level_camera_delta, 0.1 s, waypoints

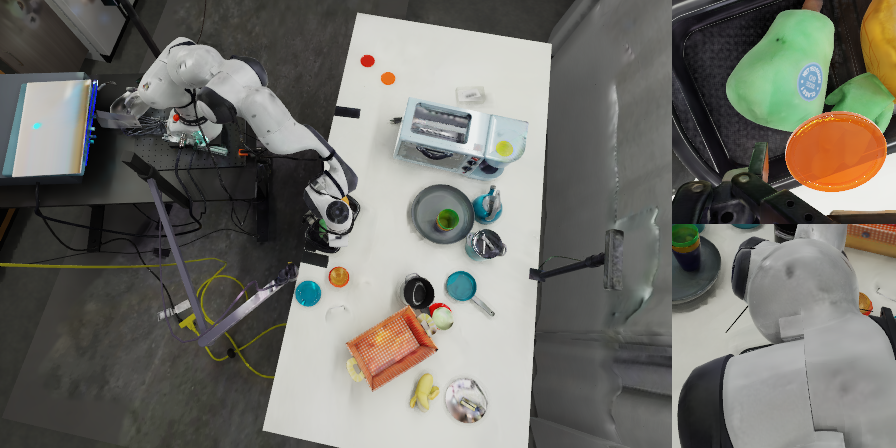R 13 1375 354, 2 99 11, 71 -9 69, 88. Camera 1438, 0 96 26, 100 0 0

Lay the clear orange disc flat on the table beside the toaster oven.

R504516498497500498500
